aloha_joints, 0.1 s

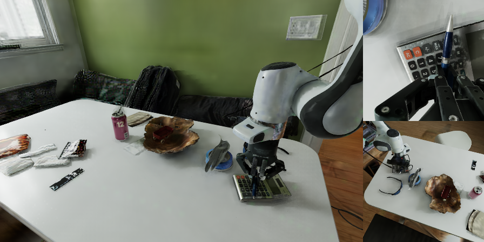R joints -16 24 25 -143 -32 165 -82, 436 113 33, 0 0 -100, -87 -49 0, 11. Camera 247 561 453, 69 -58 -44, -65 -76 -2
[-0.283, 0.419, 0.436, -2.491, -0.565, 2.872, -1.428, 0.13]

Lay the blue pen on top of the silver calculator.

[-0.283, 0.412, 0.437, -2.498, -0.566, 2.871, -1.427, 0.00]
